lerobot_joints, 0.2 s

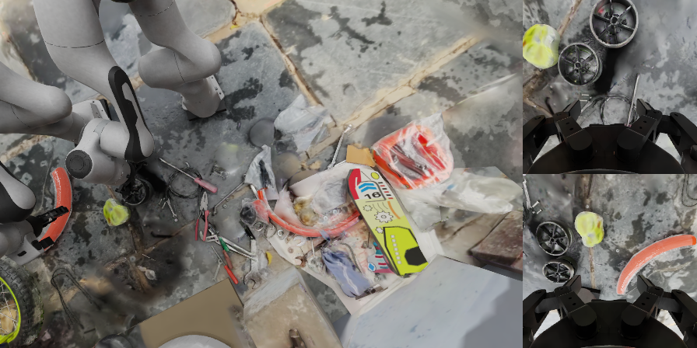R joints -2 -26 -5 -148 -7 111 -63, 334 -310 264, -22 -6 -97, 26 -97 0, 85. L joints -3 -23 -47 -156 -24 139 52, 267 -33 181, 2 1 -100, -80 60 -1, 85. Camera 467 375 1170, -8 2 -100, 29 96 0
{"right_j1.pos": -2.2, "right_j2.pos": -25.6, "right_j3.pos": -5.2, "right_j4.pos": -148.5, "right_j5.pos": -7.3, "right_j6.pos": 110.6, "right_j7.pos": -62.9, "right_grip.pos": 100, "left_j1.pos": -3.4, "left_j2.pos": -22.6, "left_j3.pos": -47.0, "left_j4.pos": -156.2, "left_j5.pos": -23.5, "left_j6.pos": 138.6, "left_j7.pos": 52.2, "left_grip.pos": 100}

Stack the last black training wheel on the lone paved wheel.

{"right_j1.pos": -2.2, "right_j2.pos": -25.6, "right_j3.pos": -5.2, "right_j4.pos": -148.5, "right_j5.pos": -7.3, "right_j6.pos": 110.6, "right_j7.pos": -62.9, "right_grip.pos": 100, "left_j1.pos": -4.1, "left_j2.pos": -23.6, "left_j3.pos": -46.3, "left_j4.pos": -157.1, "left_j5.pos": -25.0, "left_j6.pos": 137.4, "left_j7.pos": 54.4, "left_grip.pos": 100}
